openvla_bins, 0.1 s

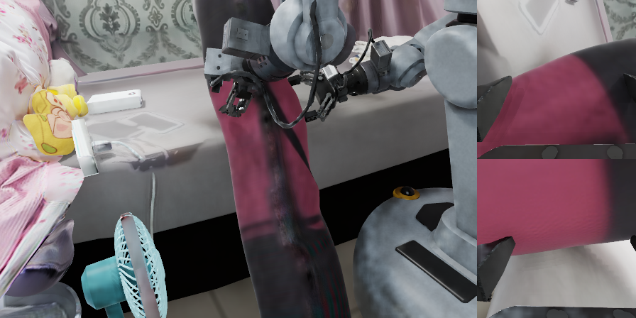R 107 -130 844, -95 30 1, -26 -84 48, 98. L -32 -146 725, -43 5 90, 9 -99 10, 98. Camera 353, -6 -88 -48

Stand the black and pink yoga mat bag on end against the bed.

128 132 126 136 122 130 255 129 134 123 136 126 129 255
